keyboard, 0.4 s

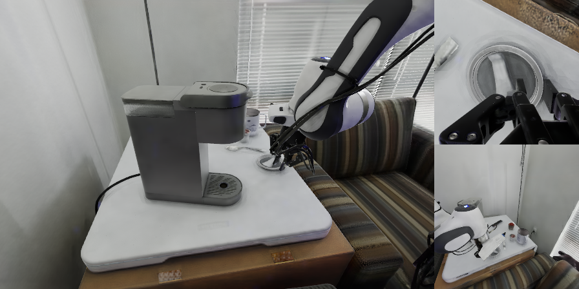R 202 412 569, -13 97 19, 54 22 -81, 26. Camera 432, -1 51 86, 100 1 0

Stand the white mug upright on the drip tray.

> d3 r24 w45 k2 e3 j4 x1
